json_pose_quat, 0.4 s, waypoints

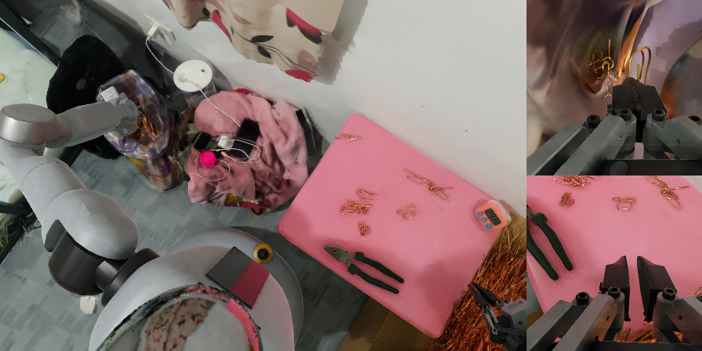R 344 -407 790, 36 61 -71, 86 -51 0, 11. L 255 634 304, 16 28 -95, 91 -42 3, 1. Camera 154 7 1669, 14 10 -98, 58 -81 0
{"right": {"position": [0.344, -0.407, 0.790], "rotation": [0.189, -0.804, -0.457, -0.330], "gripper": 0.011}, "left": {"position": [0.255, 0.634, 0.304], "rotation": [0.078, -0.829, -0.535, -0.145], "gripper": 0.001}}

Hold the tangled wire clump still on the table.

{"right": {"position": [0.345, -0.407, 0.790], "rotation": [0.189, -0.804, -0.457, -0.331], "gripper": 0.012}, "left": {"position": [0.254, 0.654, 0.240], "rotation": [0.090, -0.826, -0.537, -0.143], "gripper": 0.000}}
